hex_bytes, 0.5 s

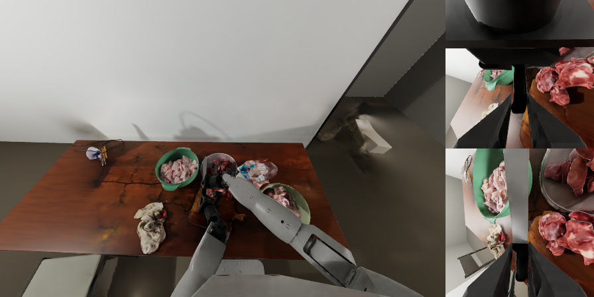R -109 751 353, -63 74 23, 77 62 12, 28. L -107 764 284, -41 37 84, 77 63 11, 26. Base. Camera 922, 0 77 63, 100 1 0

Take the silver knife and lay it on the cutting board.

7FB7EE8057F68067FBFFF8087DF80381B8048016B8800800800
